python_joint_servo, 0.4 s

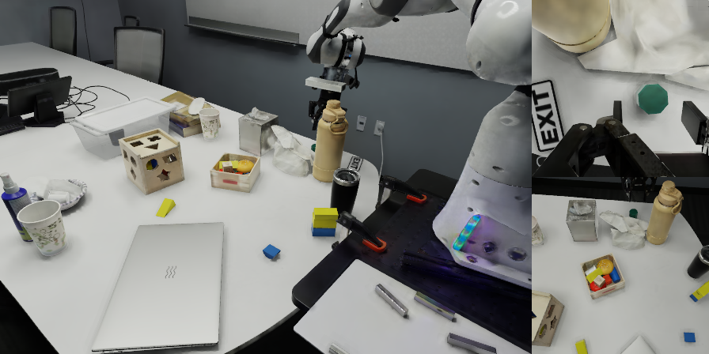R joints -35 66 -4 -65 18 118 36, 574 -385 106, -4 30 -95, 99 10 -1, 59. Camera -13 594 599, 56 -64 -53, -75 -67 1
arm.servo_j([-0.613, 1.156, -0.072, -1.140, 0.308, 2.065, 0.621])
arm.gripper.move(0.059)

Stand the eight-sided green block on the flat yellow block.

arm.servo_j([-0.632, 1.232, -0.052, -1.062, 0.320, 2.039, 0.600])
arm.gripper.move(0.058)
